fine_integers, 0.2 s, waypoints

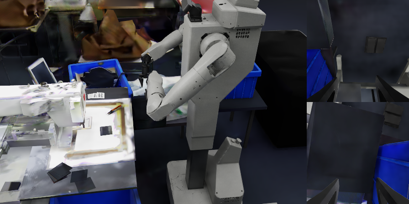R 338 -458 289, 7 36 -93, 95 26 17, 51. L 334 -174 312, 16 2 -99, -7 100 1, 51. Base. Head -8 55. Camera 481 1592 1540, -8 -82 -56, -99 10 0
33759,-45760,28884,-17475,-23604,-4977,5051,33403,-17449,31184,-992,29789,215,5093,0,0,0,-1402,9655

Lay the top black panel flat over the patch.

33500,-46515,28070,-16461,-24562,-4737,5218,33622,-19683,30132,-1059,29721,209,5222,-25,19,2,-1402,9656
